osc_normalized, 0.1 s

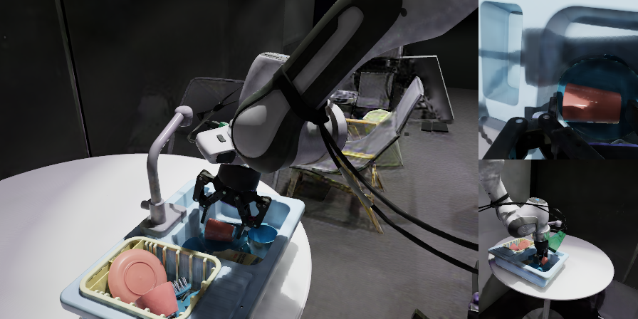R 650 -31 71, 28 5 -96, -94 -17 -29, 68. Camera 344 479 497, 42 -80 -43, -89 -46 0

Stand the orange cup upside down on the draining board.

[-0.012, 0.016, 0.036, 0.008, 0.009, -0.026, -0.62]
